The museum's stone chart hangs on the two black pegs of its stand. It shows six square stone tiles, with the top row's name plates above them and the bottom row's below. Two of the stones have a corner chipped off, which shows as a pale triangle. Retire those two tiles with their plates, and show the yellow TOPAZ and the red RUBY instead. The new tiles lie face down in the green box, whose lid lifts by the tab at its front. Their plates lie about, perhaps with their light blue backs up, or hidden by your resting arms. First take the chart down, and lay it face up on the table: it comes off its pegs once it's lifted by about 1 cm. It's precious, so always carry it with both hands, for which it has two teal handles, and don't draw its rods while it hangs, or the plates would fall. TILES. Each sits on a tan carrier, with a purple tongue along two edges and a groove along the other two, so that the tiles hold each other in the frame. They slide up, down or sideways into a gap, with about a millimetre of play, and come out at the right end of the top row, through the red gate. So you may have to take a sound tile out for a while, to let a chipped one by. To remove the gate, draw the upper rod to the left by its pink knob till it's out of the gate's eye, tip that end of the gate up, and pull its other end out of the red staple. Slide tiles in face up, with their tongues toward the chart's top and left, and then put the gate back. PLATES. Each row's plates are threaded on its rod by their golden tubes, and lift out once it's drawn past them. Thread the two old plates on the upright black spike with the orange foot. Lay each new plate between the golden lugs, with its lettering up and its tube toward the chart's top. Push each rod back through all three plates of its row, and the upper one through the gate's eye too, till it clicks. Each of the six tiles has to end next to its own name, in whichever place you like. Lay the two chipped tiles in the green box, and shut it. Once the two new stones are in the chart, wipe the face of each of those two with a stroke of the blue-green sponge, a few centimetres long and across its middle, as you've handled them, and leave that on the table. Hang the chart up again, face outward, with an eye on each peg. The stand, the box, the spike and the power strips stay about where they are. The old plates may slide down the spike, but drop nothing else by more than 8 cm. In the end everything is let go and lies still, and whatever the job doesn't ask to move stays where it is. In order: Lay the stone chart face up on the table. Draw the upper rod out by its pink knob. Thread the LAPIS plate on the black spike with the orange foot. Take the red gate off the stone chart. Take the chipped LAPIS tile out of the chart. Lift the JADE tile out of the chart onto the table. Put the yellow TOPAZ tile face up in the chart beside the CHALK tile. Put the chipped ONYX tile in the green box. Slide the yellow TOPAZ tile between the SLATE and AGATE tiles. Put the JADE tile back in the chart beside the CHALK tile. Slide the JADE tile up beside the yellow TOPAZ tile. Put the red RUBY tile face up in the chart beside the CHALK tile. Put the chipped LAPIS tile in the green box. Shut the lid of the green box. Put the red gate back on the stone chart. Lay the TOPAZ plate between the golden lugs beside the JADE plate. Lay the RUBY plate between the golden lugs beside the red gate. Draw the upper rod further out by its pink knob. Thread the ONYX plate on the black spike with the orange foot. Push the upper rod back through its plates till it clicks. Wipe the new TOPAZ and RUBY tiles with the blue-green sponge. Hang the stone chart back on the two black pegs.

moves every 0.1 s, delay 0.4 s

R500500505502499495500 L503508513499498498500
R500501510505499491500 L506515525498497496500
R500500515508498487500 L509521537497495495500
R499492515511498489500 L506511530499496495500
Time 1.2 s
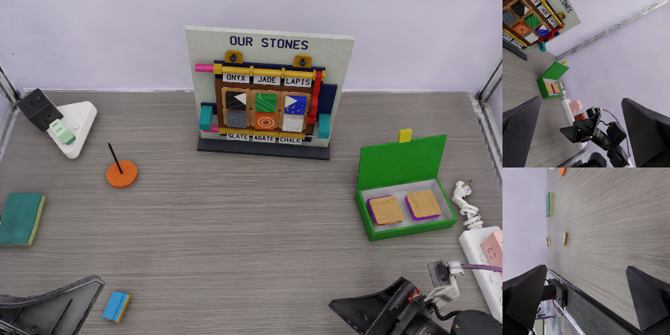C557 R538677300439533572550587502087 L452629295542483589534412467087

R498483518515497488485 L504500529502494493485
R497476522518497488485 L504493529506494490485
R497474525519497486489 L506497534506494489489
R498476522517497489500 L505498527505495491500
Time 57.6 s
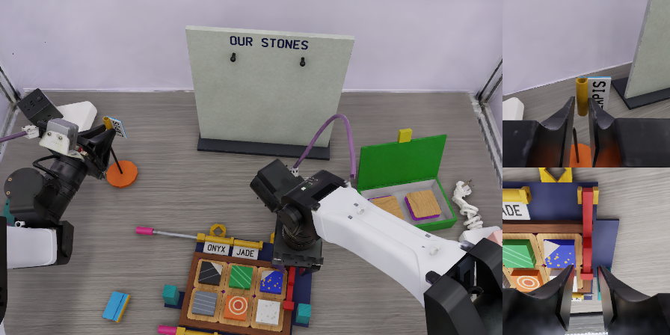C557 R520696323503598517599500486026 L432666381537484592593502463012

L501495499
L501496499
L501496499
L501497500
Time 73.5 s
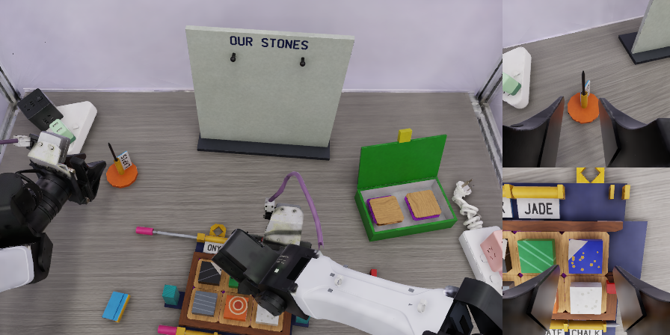C557 R511699319508582556599500486058 L426675370534511593594501465035

hold
R499504500
R499508500
R499512500
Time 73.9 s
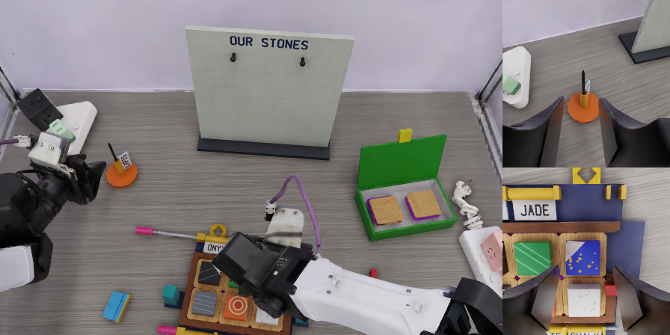C557 R511699319509582557599500485058 L426676370534511593594501465035

R500514499
R500510500
R499505500
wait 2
R507500499
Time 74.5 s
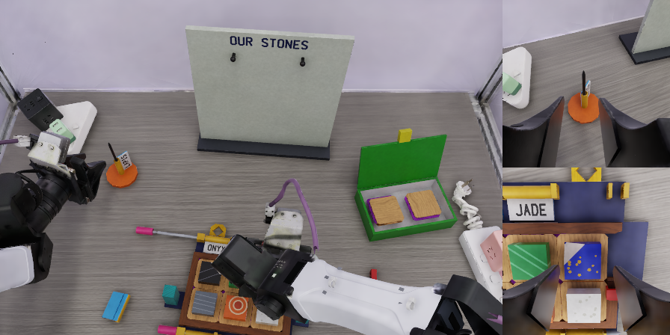C557 R511703319509582557599499485058 L426675370534511593594501465035

R514501497
R523500497500499501491
R527495499500499502491
R532494500499498500493
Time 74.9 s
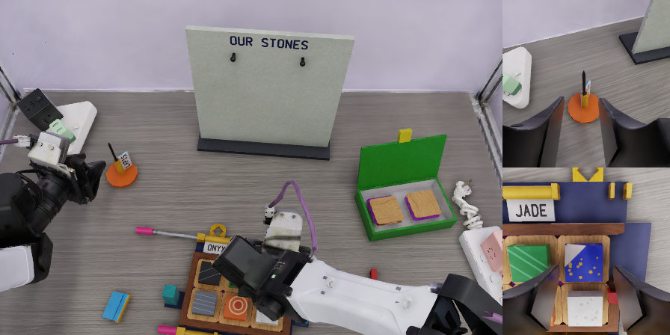C557 R511703319509582557599500485058 L426675370534511593594501465035

R530494501
R524494501499497500500
R514494500499497501500
R510494499499496502500
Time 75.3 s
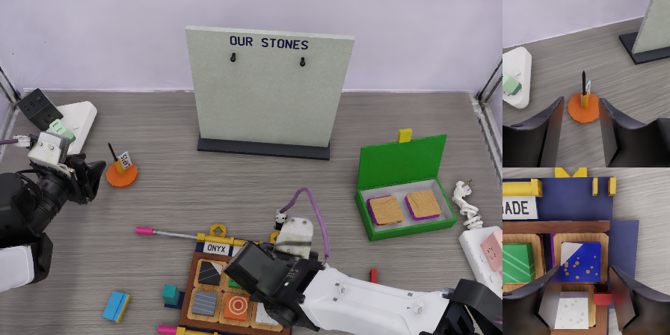C557 R518704318509581558599500484050 L426675370534511593594501465035

R508495500499496502500
R509494500499497502500
R510494500499497502500
R510494500499497502500
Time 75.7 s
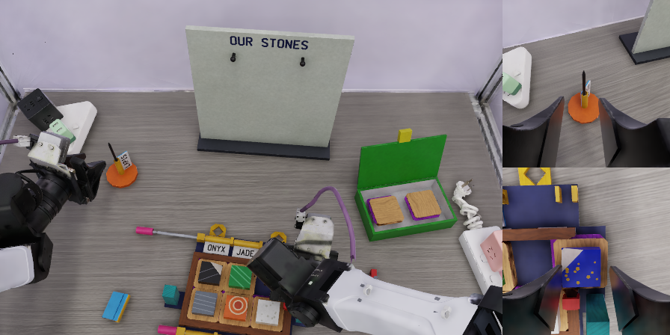C557 R524704318511581558599499484050 L426675370534511593594501465035

R509494500499497502500
R508494500499497502500
R504494500499497502500
R501494500499497502500
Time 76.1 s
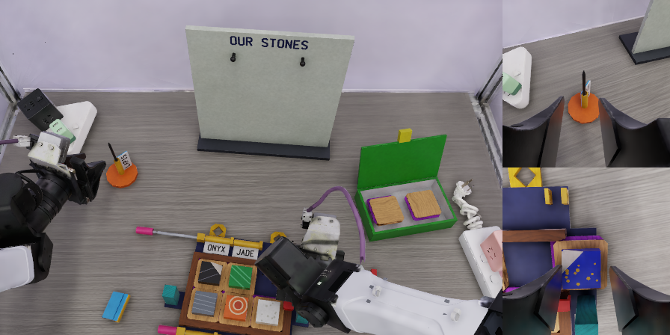C557 R527704318510581558599499484050 L426675370534511593594501465035

R500494500499497502500
R499494500499497502500
R499494500499497502460
R499494500499497502460
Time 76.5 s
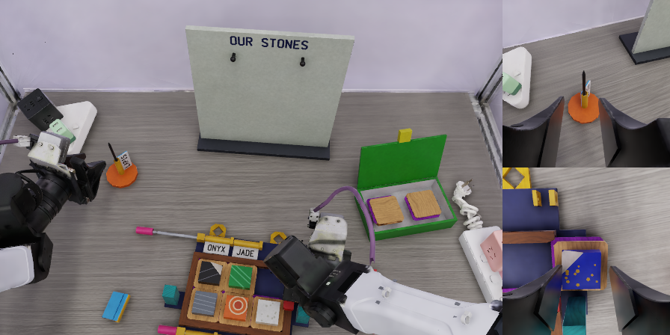C557 R529704318510581557599499484050 L426675370534511593594501465035

R499495500500498502460
R499496499500499502461
R499498499500499501461
hold
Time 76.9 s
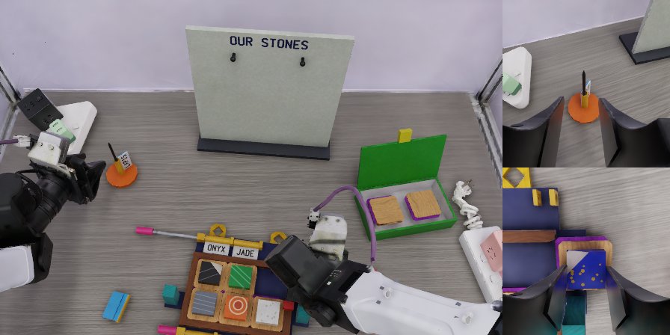C557 R529704318509582557599499485040 L426675370534511593594501465035

hold
hold
hold
hold
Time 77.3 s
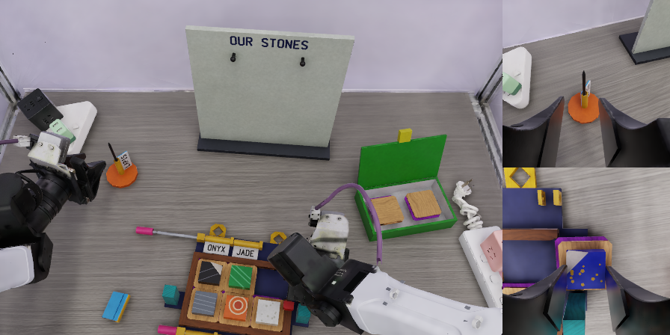C557 R529703318507582557599501487040 L426675370534511593594501465035

hold
R508499498
R516498497
R520489497
R519479499
R513468500
R511465498
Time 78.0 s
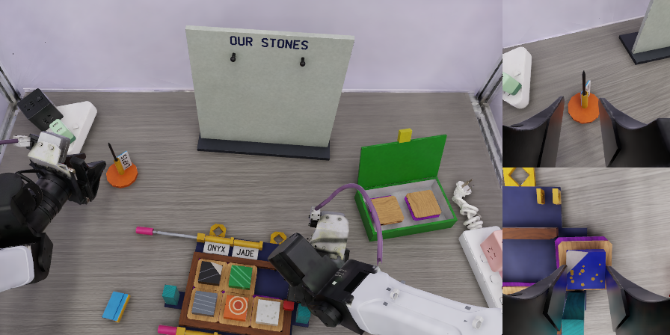C557 R531703317508582556599500486040 L426675370534511593594501465035

R510478506498498498490
R506489517
R507502531
R506510538
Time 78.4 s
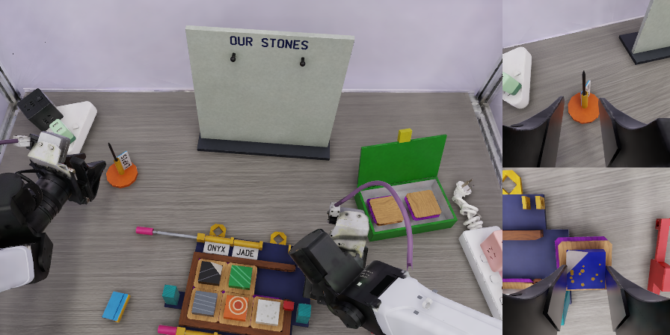C557 R537696317507581558599502485040 L426675370534511593594501465035

R501509537
R496505538502497502490
R493500537504496503490
R492499536504497503490
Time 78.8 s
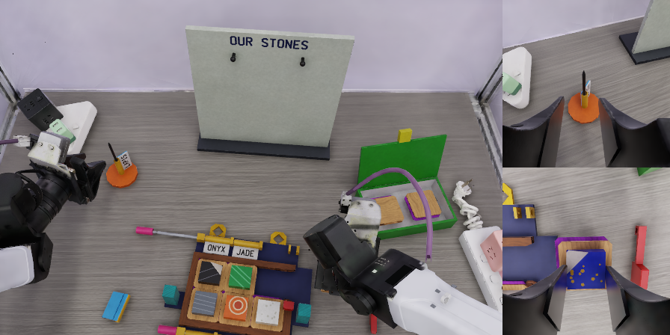C557 R543697323511583554599498483040 L426675370534511593594501465035

R491499530504497503490
R493501525503498503490
R492502521503498503490
R492503520503498502490
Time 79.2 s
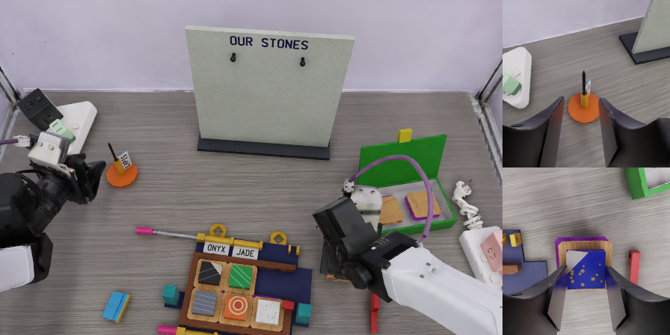C557 R544700330510583554599498485040 L426675370534511593594501465035

R492502519503499502490
R491499517503499502490
R491496516504499503490
R491497515504499503490
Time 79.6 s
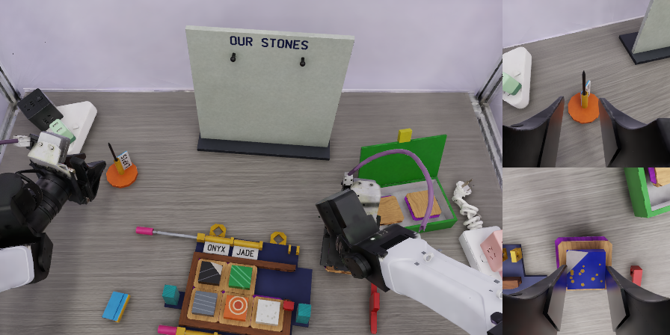C557 R545702333510584554599498485040 L426675370534511593594501465035

R491500514504499503490
R492503513503499502490
R493507511
R494507509
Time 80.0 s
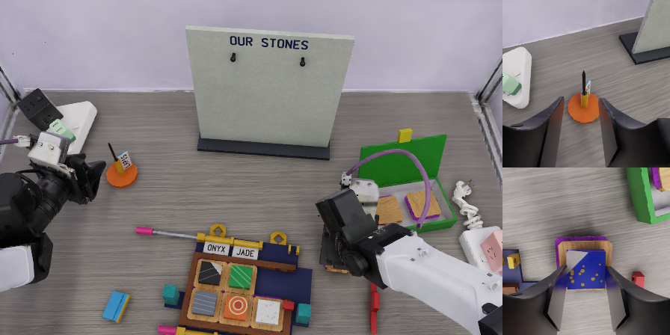C557 R545703334509583554599499486040 L426675370534511593594501465035

R495505508
R495503507
R496503506
R496503504
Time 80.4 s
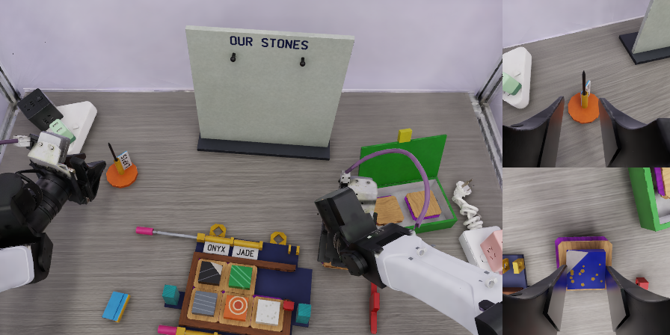C557 R544703335508583556599500486040 L426675370534511593594501465035

R497500504
R498498503
R498497503
R499497502
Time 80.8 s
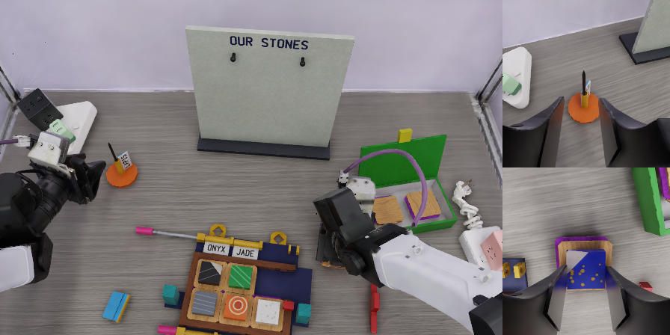C557 R543705336508582556599500486040 L426675370534511593594501465035

R499498502
R499498502
R499498502
R499498502
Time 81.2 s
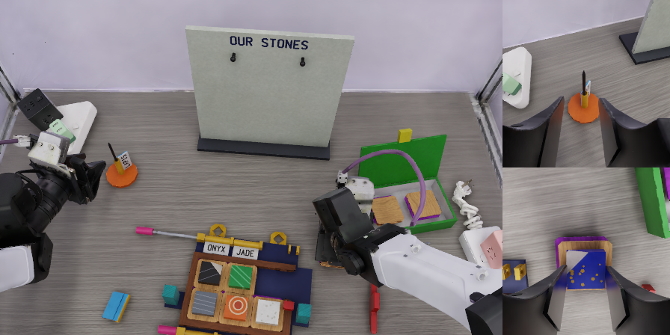C557 R543705337507582556599500487040 L426675370534511593594501465035

R499498501
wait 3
R500500500500500500516
R501500500500500500516
R501500499500500500515
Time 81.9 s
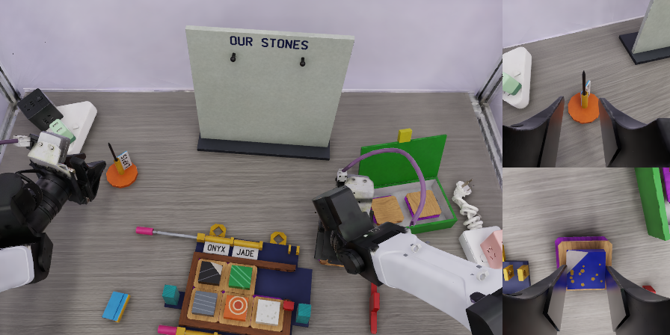C557 R542704337507582557599501487040 L426675370534511593594501465035

hold
hold
hold
hold
R500491499
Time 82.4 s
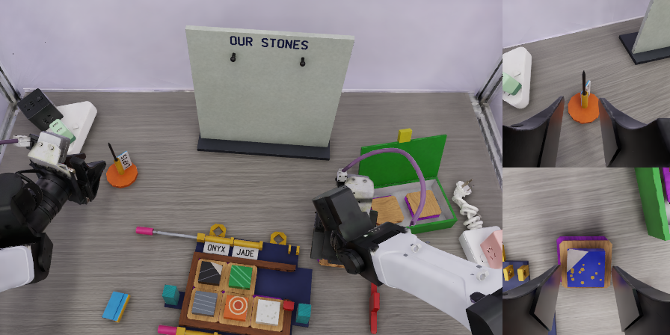C557 R542704337507582557599501487055 L426675370534511593594501465035

R500481499
R501474499
R501468499
R502471497
R503478494
R490485488497500499500
R476488483497500499500
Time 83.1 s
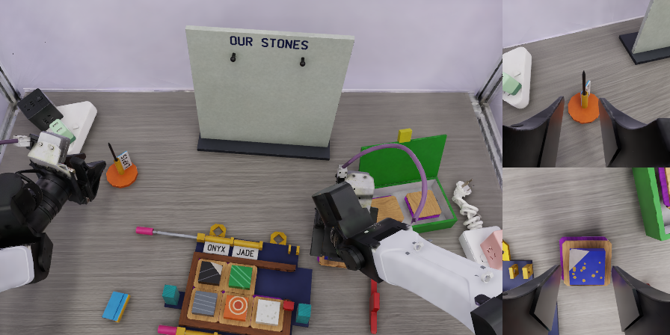C557 R542699338507581558599502487055 L426675370534511593594501465035

R467487481
R459491479
R462498478498504498500
R465504479497506497500
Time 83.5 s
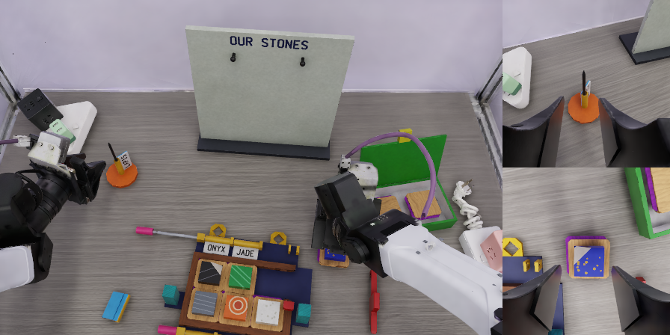C557 R540694338506582558599502487055 L426675370534511593594501465035

R466508479497506496500
R466507479498506497500
R467506480499506497500
R466506481499506497500
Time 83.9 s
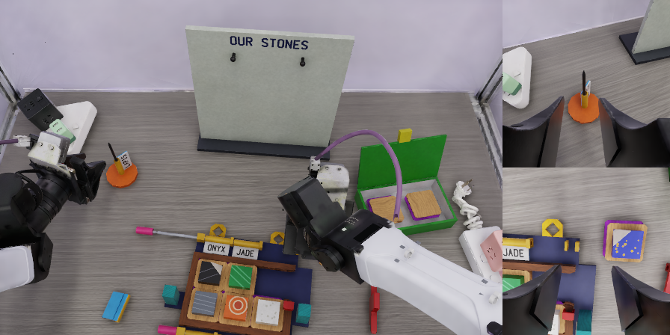C557 R524690333502581558600504492055 L426675370534511593594501465035

R467507481499506497500
R471508483499506496500
R478509484499506496500
R484509486500506495500
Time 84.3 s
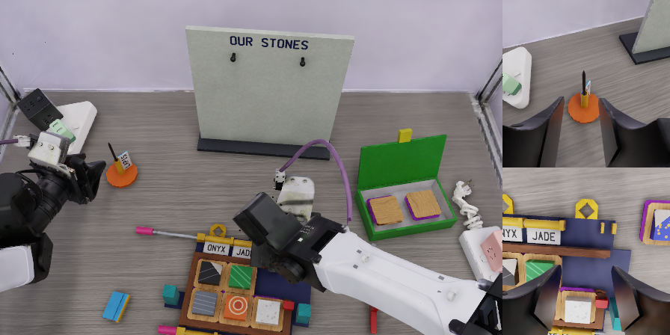C557 R511691328502582557600504492055 L426675370534511593594501465035

R490509489500506495500
R493509490500505495500
R497508492500504496500
R502509494501504496500
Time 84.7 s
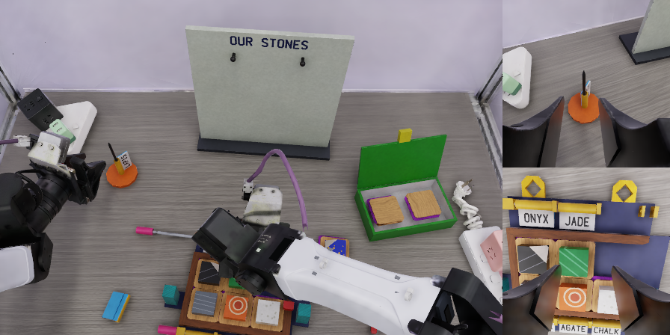C557 R499693324502582557599504491055 L426675370534511593594501465035

R504510496501504496500
R505512497501503496500
R505515497501503495500
R505516497501502496500
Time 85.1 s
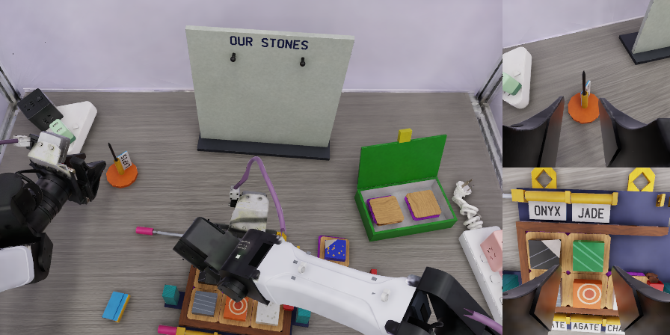C557 R495694322503583556599504489055 L426675370534511593594501465035

R505515496501502496500
R505513496501502496500
R507512495501502496500
R508512494500502495500
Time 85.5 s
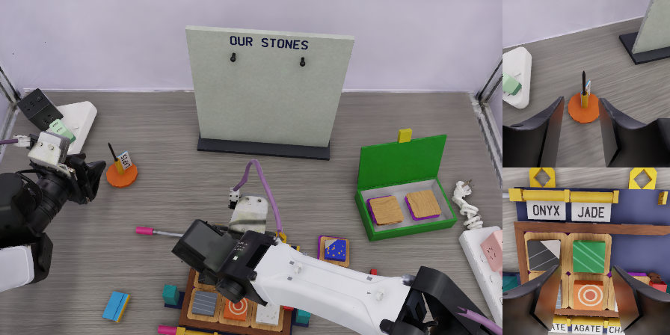C557 R495696322504583556599504488055 L426675370534511593594501465035

R508512494500502495500
R509512494500502495500
R509511494500502495500
R507508496500502496500
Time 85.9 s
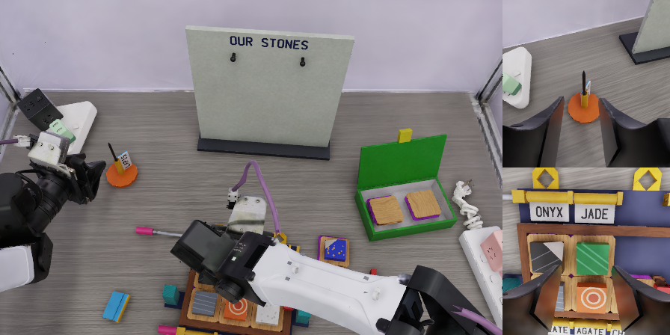C557 R494696323503582557599505488055 L426675370534511593594501465035

R504503499
R503500500
R502499500
R502499499
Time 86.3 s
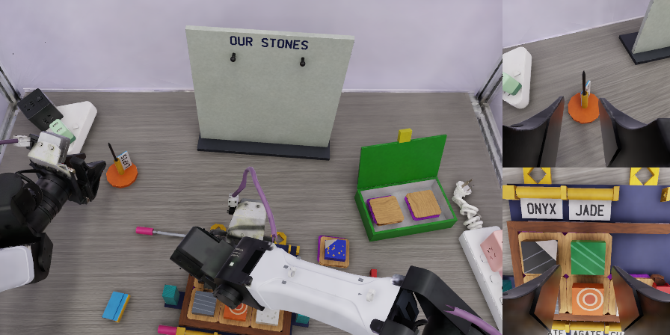C557 R496699321507582557599501487055 L426675370534511593594501465035

hold
hold
hold
hold
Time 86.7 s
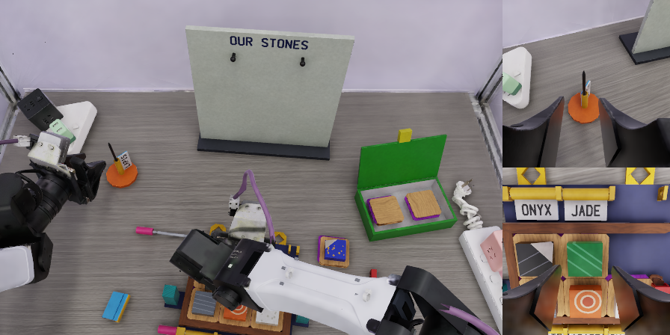C557 R496699321508582557599500486055 L426675370534511593594501465035

hold
R498502501
R498506501
R498510501
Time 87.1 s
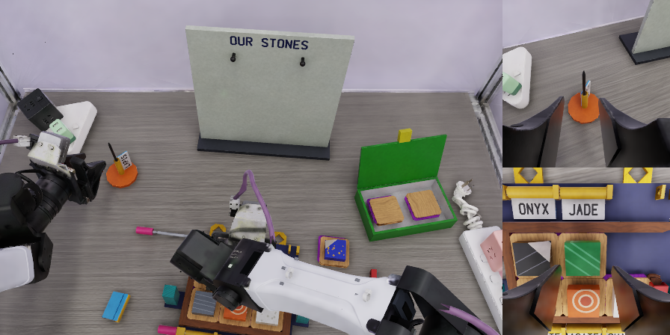C557 R497700321509582557599500486055 L426675370534511593594501465035

R497513501
R497513501
R497510501
R497506502
R497504502
R503503501
R511504499
R519503499
